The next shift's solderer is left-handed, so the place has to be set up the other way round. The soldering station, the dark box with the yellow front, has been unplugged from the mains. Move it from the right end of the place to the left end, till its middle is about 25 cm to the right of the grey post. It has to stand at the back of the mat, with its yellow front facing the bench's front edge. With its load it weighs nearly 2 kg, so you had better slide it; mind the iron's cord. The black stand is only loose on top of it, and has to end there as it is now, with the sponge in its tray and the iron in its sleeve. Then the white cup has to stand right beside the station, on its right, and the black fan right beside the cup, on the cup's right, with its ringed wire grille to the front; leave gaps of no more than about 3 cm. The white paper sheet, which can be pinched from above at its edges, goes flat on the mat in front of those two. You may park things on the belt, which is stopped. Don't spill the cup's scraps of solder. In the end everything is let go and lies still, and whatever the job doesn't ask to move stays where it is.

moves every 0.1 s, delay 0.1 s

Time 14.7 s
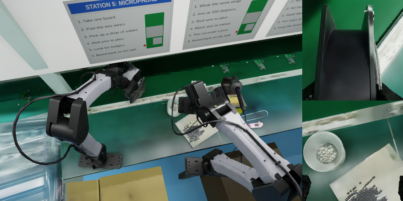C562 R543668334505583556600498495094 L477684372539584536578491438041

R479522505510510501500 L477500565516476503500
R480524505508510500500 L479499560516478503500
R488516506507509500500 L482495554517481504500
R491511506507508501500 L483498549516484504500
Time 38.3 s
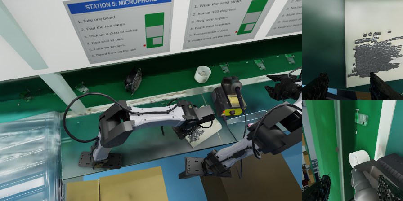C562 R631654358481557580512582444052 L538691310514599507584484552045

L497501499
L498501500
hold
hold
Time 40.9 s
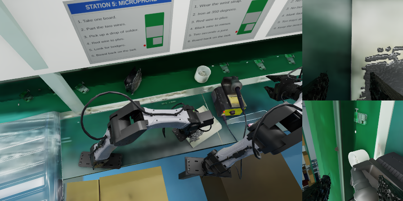C562 R630655358480558579511582443052 L538704310506600505585492552045

L506518500
L506517500
L506513500
L506510501
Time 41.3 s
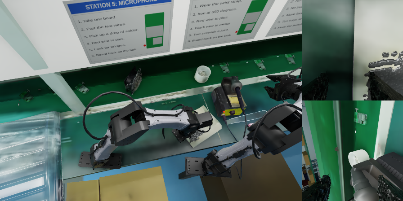C562 R630655358480558579511582443052 L538706310506600505585492552045

L506510501
L506510501
L506510500
L505510501
L504510501
L504510501
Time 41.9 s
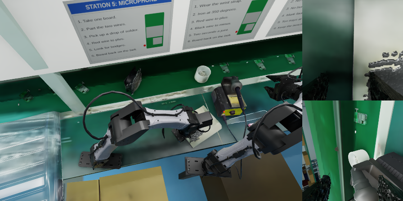C562 R630655358480558579511582443052 L538706310506600504585492552045

L504509501
L504509501
L504509501
L504509501
L504509501
L504509501
L504509501
L504510501499500500460
L504509501499500500460
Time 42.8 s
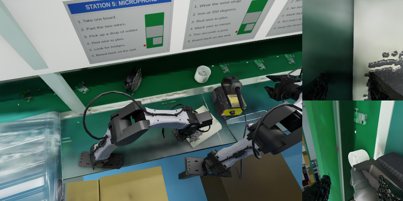C562 R630655358480558579511582443052 L538706310506600504585493552034

L505509501500499499478
L500508499499500501492
L499508499499500502492
L499508499499500502492
L498502499500500500492
L497495499501500499492
L495487500502500497492
L493479501504500494492
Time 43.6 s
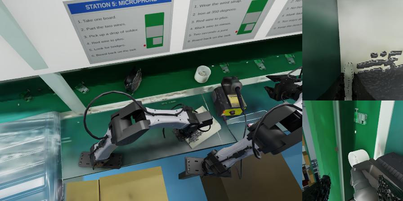C562 R630655358480558579511582443052 L539706310509600504585490552009

L490467503506500490492
L487454505509500487492
L490456506508499489492
L500460508507499490492
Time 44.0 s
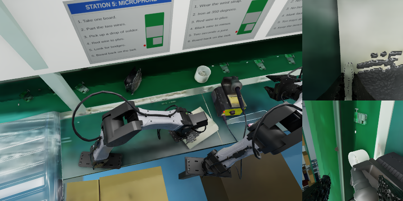C562 R630655358480558579511582443052 L535704309514599506585485551009

L504471508506499492492
L502478507505499495492
L501478507505499496492
L501477507505499496492
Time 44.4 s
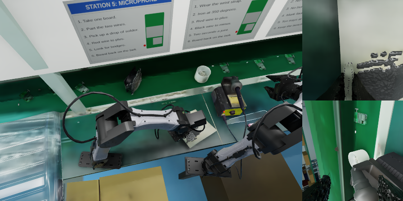C562 R630655358480558579511582443052 L535700310518598508584481551009

L501478506504500496492
L502482504503500496492
L501490503
L500497501
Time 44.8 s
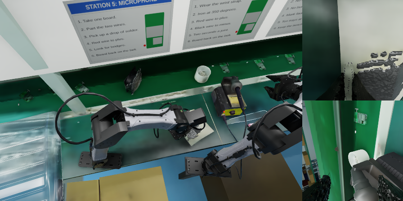C562 R630655358480558579511582443052 L536695311522597512583475550009

hold
hold
hold
L496494512501503498492
L491488525502506497492
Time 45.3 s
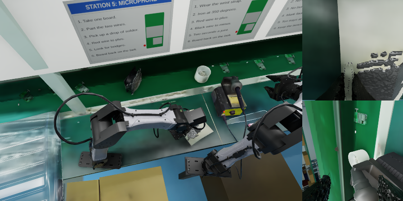C562 R630655358480558579511582443052 L536695312522597512583475550009

L488482535502508495492
L491486523501508495492
L492490518500510495492
L492494519499512495492
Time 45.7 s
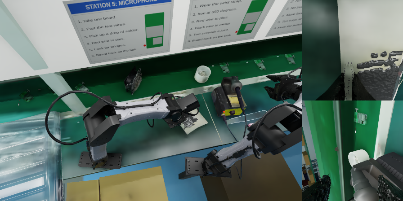C562 R630655358480558579511582443052 L532689324525595517583470547009

L491493525499513494492
L495494519500510494492
L498495519500510494492
L500496521499510493492
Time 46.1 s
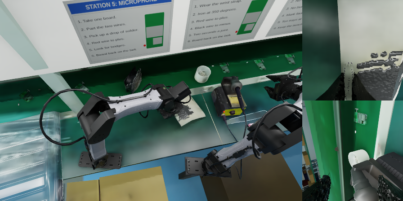C562 R630655358480558579511582443052 L527687334528595516585468541009

L498497530499509493492
L501497524499507493492
L506499525500506494492
L508503528499505494492
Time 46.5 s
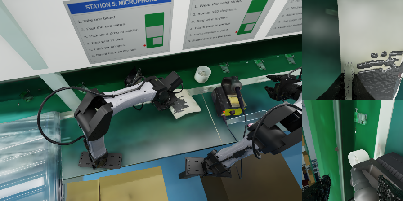C562 R630655358480558579511582443052 L522686343531594515586466538009

L507507535498504495492
L505511527497502497492
R498514500497497502500 L505514526497503497492
R495527501495494505500 L505514526497503497492
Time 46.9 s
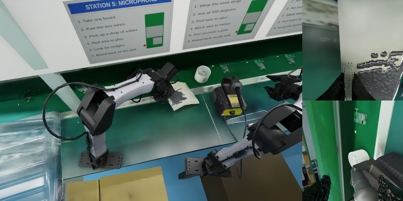C562 R630655358480558579511582443052 L520685354532593517585464538009

R493540501492491507500 L504515534497503497492
R492530501494492505500 L503515526497502497492
R490528501494490504500 L502516524496502498492
R489527501495489504500 L503517525496503497492
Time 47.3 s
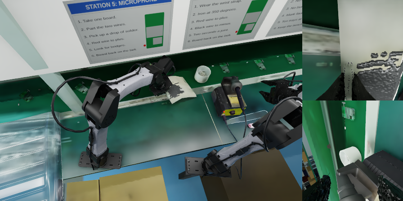C562 R631666358473561574508578438052 L518687365533593518584463539009

R488535502493487505500 L502517534496502497492
R486530500494489505500 L500518524495502498492
R483529500494489505500 L500520522494502499492
R483528500494488505500 L501522522494503498492
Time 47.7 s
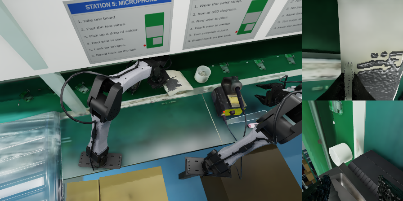C562 R630676358464563568509575435052 L516689377533592520583462540009

R484534501492487506500 L501524529494502498492
R480540499491486508500 L497534530493502500492
R476540496491487508500 L497540526492502503492
R478526495494490506500 L502535512492503502492
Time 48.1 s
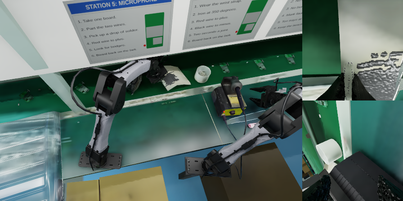C562 R628687359454565561511572431052 L513692389532592520583462541009

R478518495496493503500 L503537503491503503492
R477514495498495502500 L503535500492503503492
R475517494498496502500 L503536503492502504492
R481511497499496501500 L501532500493502503492
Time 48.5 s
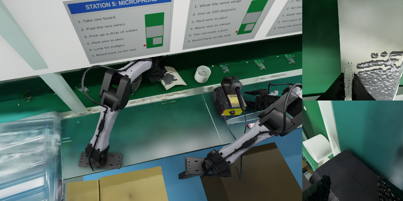C562 R623694358449565556511569429052 L513699393530594517585466541009

R486504500501497499500 L499531498493501503492
R488500500501497498500 L499529497493501503492
R485501498 L500529499494501503492
R485499499 L500530499494501503492
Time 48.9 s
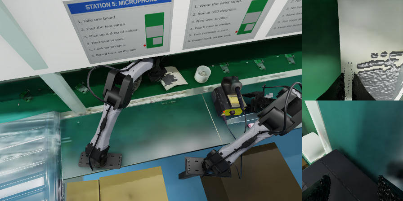C562 R621698357447565554511569428052 L514703395528595515585468541009

R486497499 L498530497494501503492
R487495499 L498529498494500503492
R487494499 L498528499494500503492
R488493499 L499527499495500503492
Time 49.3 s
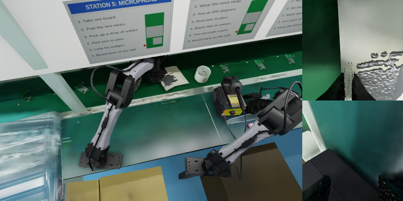C562 R618700357447565554512569428052 L513706396526596513586470541009

R488493499 L499525496495500503492
R490493500 L498523494495501503492
R490493500 L499521494495501502492
R490493499 L500521494495501502492
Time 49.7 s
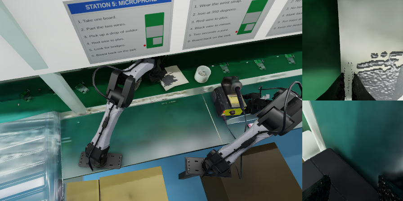C562 R618700357448566554513569429052 L513707397525596513586472541009

R490493499 L500521495495500501492
R492493499 L500518494495500501492
R496494500 L500511495496500500492
R498496499 L501505497
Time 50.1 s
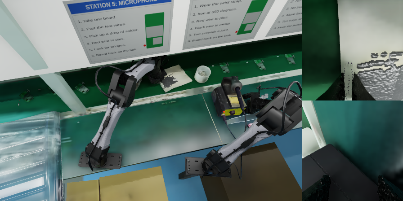C562 R616699357447566554514569429052 L513711396524597511587474542009

R497498499 L501505497
R497500499 L501505497
R497500499 L501505497
R498500499 L501505497
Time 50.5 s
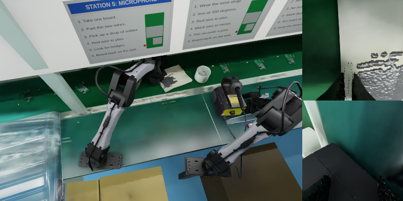C562 R616698357448566554514569429052 L513711396524597510587474542009

R498500499 L501504497
R498500499 L500504497
R498500499 L500504497
R498500499 L501504497
R498500499 L501504497
R498500499 L501504497
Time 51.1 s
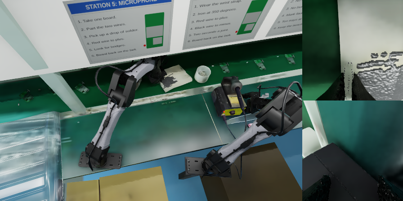C562 R616698357448566554514569429052 L513711396524597510587474542009

R498500499 L500504497
R488500496497499506500 L500504497
R478500492495499511500 L500504497
R471499490492498514500 L500504497
R463499487490498518500 L500504497
R460498486490497519500 L500504498
R457498485489497520500 L500504498
R454497484489497521500 L500504498
R450497483489497521500 L500504498
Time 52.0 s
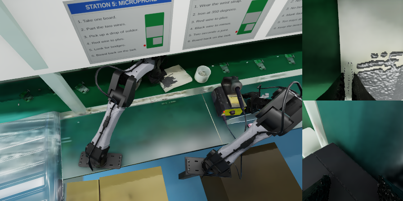C562 R616698357448566554514569429052 L513711396524596510587474542009

R448497483489497520500 L499504498
R448497483489496519500 L499503498
R448497484490495517500 L499503499
R448498485491495516500 L499504499
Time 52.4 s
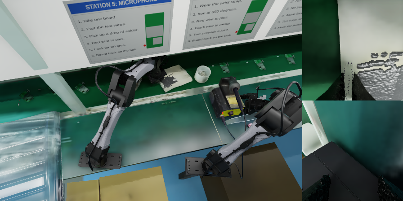C562 R612698356445564554509568428052 L513711396525596510587474542009

R446498485491495515500 L499503499
R444498486491496515500 L499503499
R443498486491496515500 L499503499
R443499486491497516500 L499503499
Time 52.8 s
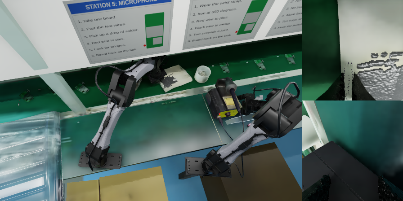C562 R607698354445565553511568428052 L513711396525596510587474542009

R443500487491497516500 L499503499
R443500487491497517500 L498504499
R443500486491497517500 L499504499
R443499486492497517500 L499504499
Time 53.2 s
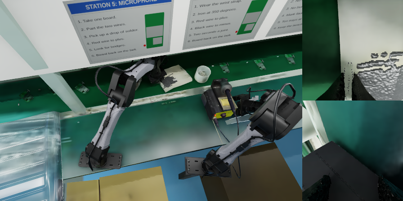C562 R601698353446565553512568428052 L513711396525596510587474542009

R443500486492497518500 L499503499
R442500486491497518500 L499503499
R442500485491497519500 L499504499
R441500485491497519500 L499504499
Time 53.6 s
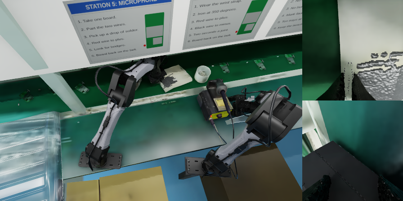C562 R595697352446566553514569429051 L513711396525596510587474542009

R500500500500500500500 L499503499
R500500500 L499504499
L499504499
L499504499
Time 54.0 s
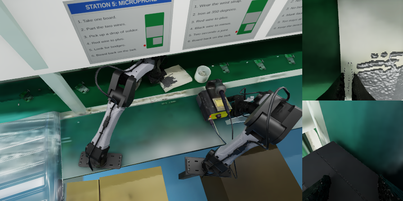C562 R594697352448566554514569429051 L513711396525596510587474542009

L498504499
R489504501497498508500 L499503499
R479506502494498513500 L499504499
R471505498493497516500 L499504499
R464504494492497519500 L499503499
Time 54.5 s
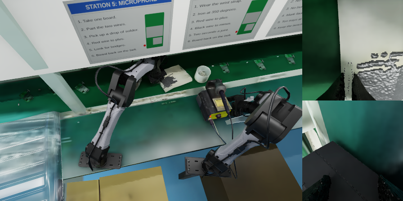C562 R594697352447566553514568428051 L513711396525596510587474542009

R462504492491497520500 L499504499
R459503491491497521500 L499503499
R455503489490497522500 L499503499
R452503488490497522500 L498504499
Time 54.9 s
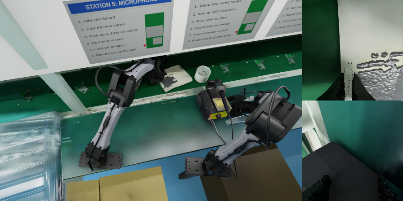C562 R594697352447566552514568428051 L513711396525596510587474542009

R449503487490497522500 L499504499
R446503487490497522500 L499503499
R443502486491497522500 L499504499
R438502485491497522500 L499504499
R435502483490497522500 L498503499
R434502481489497522500 L498504499
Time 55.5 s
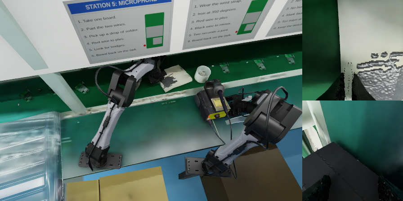C562 R591697353447566553515569429051 L513711396525596510587474542009

R436501479489497522500 L499504499
R438501479489498521500 L499504499
R440500478489498521500 L498504499
R441500478489498520500 L499503499
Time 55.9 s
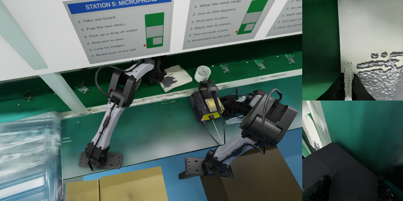C562 R583698352445565552515569429051 L513711396525596510587473542009

R442500478490498520500 L499503499
R443500478490498519500 L499503499
R500500500500500500500 L498503499
R500500500500500500500 L499503499
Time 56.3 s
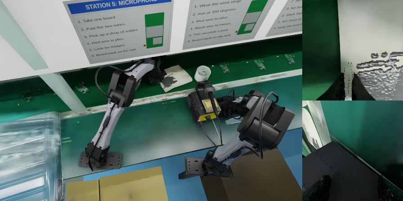C562 R580697350445565552515569429051 L513711396525596510587473542009

R504501501499499502500 L499503499
R503502501 L499503499
R503502501 L499503499
R503502502 L499504499
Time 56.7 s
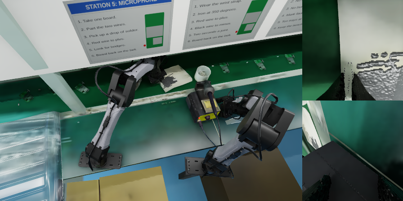C562 R580697350445566551516568429051 L513711396525596510587473542009

R503502502 L498503499
R493504502498500507500 L498503499
R483506501497500511500 L499503499
R477505497495499513500 L499503499
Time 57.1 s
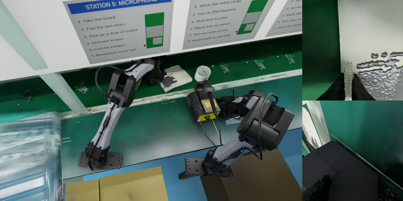C562 R580697350445566551515568428051 L513711396525596510587473542009

R470503492494498516500 L499503499
R467503490493498518500 L499504499
R464503489492498519500 L499504499
R461503488492497519500 L499504499
R458503486492497520500 L499503499
R455502486492497520500 L499503499
R452503485492497520500 L498503499
R449501485492497519500 L499504499
R445501483492496519500 L499504499
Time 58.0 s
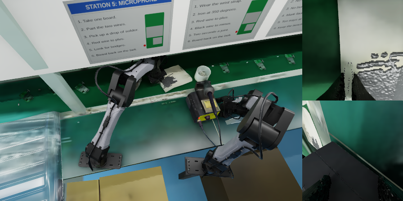C562 R579698350444565551515569429051 L513711396525596510587473542009

R500500500500500500500 L499504499
R500500500 L499503499
L499503499
L498504499
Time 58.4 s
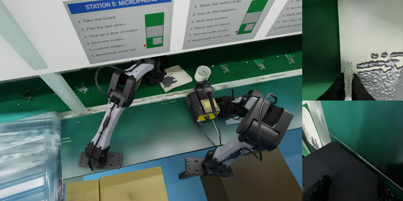C562 R579698350445566552515569429051 L513711396525596510587473542009

L499503499
R489502499497499506500 L499503499
R480503498495499510500 L499503499
R473502494494499513500 L499503499
R466502490492498517500 L499503499
R463501488491497518500 L499503499
R461501487491497520500 L499503499
R458501486490497520500 L498503499
R455501484490497520500 L498504499
R451501483490497520500 L499503499
R448501483490497520500 L499503499
R445499483491496520500 L499503499
R443499481491496520500 L499503499
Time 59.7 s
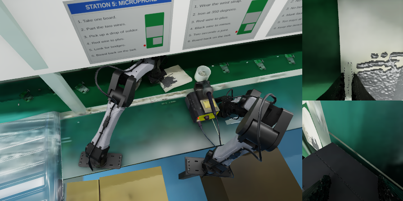C562 R578698351446566552515569429051 L513711396525596510587473542009

R442499478491496520500 L499503499
R442498477491496519500 L499503499
R443498477491496519500 L499503499
R500500500500500500500 L499503499
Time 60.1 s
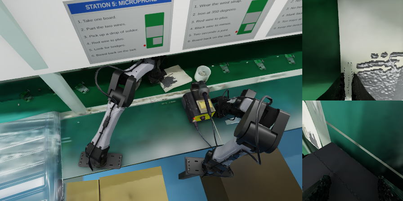C562 R573698350444565551515569429051 L513711396525596510587473542009

R500500500500500500500 L499503499
R504500501 L499503499
R503501501 L499503499
R504501502 L498503499
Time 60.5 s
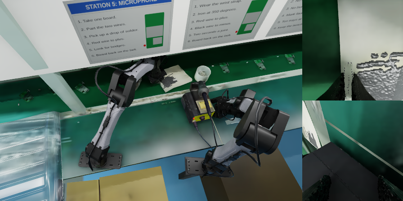C562 R573698350444566550516568428051 L513711396525596510587473542009

R502501502 L499503499
R502501502 L499503499
R502501502 L499503499
R494501502500500504500 L499503499
R484501501498500508500 L499503499
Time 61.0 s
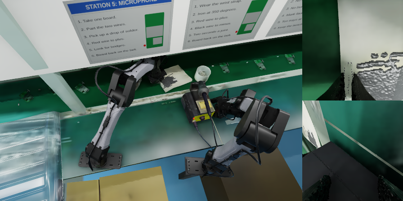C562 R573698350443566550516568428051 L513711396525596510587473542009

R479500497497499511500 L499503499
R472500493495498514500 L499503499
R469499491494497515500 L499503499
R467499489494497516500 L498503499
R464499488493497517500 L498503499
R460499487493497517500 L499504499
R457499486493496517500 L499503499
R455499485494496517500 L499503499
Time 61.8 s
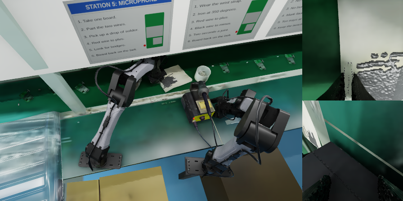C562 R573698350443565550515568428051 L513711396525596510587473542009

R451499483494495517500 L499503499
R448497482494495517500 L499503499
R444497480493495517500 L499503499
R441497478493495517500 L499503499
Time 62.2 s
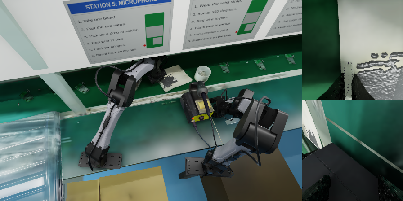C562 R571698350444565551516569429051 L513711396525596510587473542009

R500500500500500500500 L499503499
R500500500500500500500 L499503499
R506501500 L499503499
R504500501 L498503499
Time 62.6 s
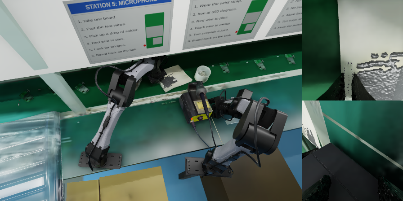C562 R570699350443565550516568429051 L513711396525596510587473542009

R504500501 L499503499
R503499502 L499503499
R503499503 L499503499
R503499503 L498503499
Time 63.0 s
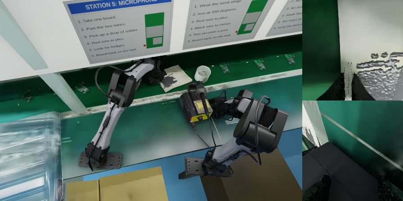C562 R570699349442565549516568428051 L513711396525596510587473542009

R494498503500501503500 L499503499
R484497502498501505500 L499503499
R478496497497500509500 L499503499
R472496493496498512500 L498503499
R469495491496497513500 L499503499
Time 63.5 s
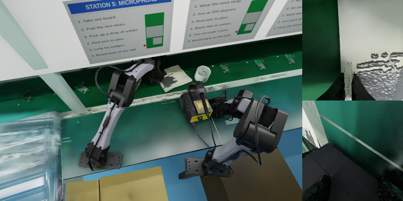C562 R570699349442565549514567427051 L513711396525596510587473542009

R466495489496496514500 L499503499
R464495488496496514500 L498503499
R460494486496495514500 L499503499
R457494485496495514500 L498503499
R454494485496495514500 L499503499
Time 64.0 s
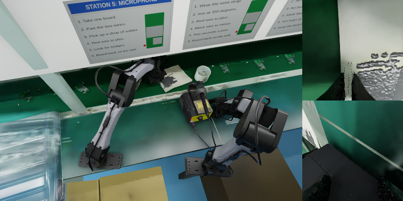C562 R570699349443566549514567427051 L513711396525596510587473542009

R450495484496494515500 L499503499
R447495482495494516500 L499503499
R445494480495494517500 L499503499
R443494478494494517500 L499503499
